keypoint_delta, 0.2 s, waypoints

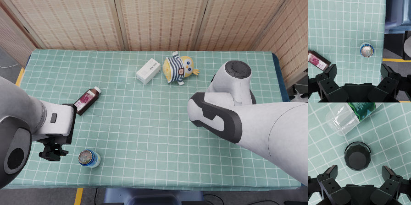R 224 751 273, 1 100 0, 87 -1 -49, 85. L -268 550 117, 1 100 0, 0 0 -100, 85. Camera 865, -1 92 38, 100 1 0

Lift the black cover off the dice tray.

R500514509495499496499501504
